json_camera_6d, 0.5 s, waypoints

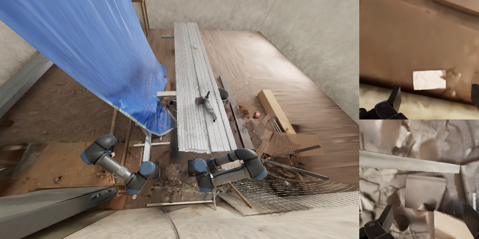R 453 733 1292, -4 61 79, 5 -79 61, 87. L -921 449 1413, -4 52 85, 42 78 -46, 87. Camera 1564, 4 -51 -86
{"right": {"position": [0.453, 0.733, 1.292], "rotation": [-0.998, -0.068, -0.001, 0.053, -0.791, 0.609], "gripper": 0.087}, "left": {"position": [-0.921, 0.449, 1.413], "rotation": [0.907, -0.341, 0.246, 0.419, 0.784, -0.458], "gripper": 0.087}}

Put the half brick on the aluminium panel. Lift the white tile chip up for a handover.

{"right": {"position": [0.452, 0.738, 1.300], "rotation": [-0.998, -0.069, -0.001, 0.054, -0.789, 0.612], "gripper": 0.087}, "left": {"position": [-0.922, 0.453, 1.420], "rotation": [0.910, -0.338, 0.241, 0.413, 0.787, -0.457], "gripper": 0.087}}
